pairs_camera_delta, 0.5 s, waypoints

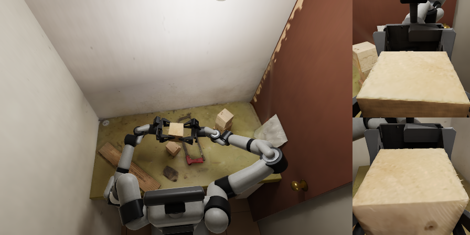R 28 85 1133, -97 6 23, 9 -83 56, 79. L -15 76 1130, 100 9 -2, -8 83 -55, 78. Camera 1304, -3 -55 -84

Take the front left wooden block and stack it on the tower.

R: position x=+2 y=+0 z=+2 rotation rx=+0.1 ry=+0.5 rz=-0.2 grip=-18 | L: position x=+0 y=-1 z=-1 rotation rx=+0.1 ry=+0.0 rz=+0.0 grip=+12
